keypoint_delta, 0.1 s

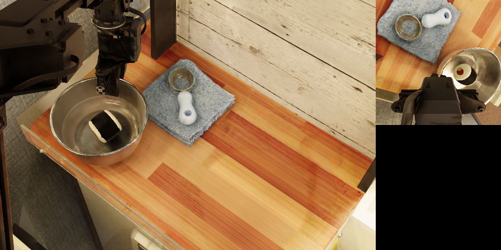R -96 571 425, -4 96 -27, -15 -27 -95, 4. Camera 612, 0 84 54, 100 0 0

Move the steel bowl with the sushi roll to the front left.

R497511501498499495500501504
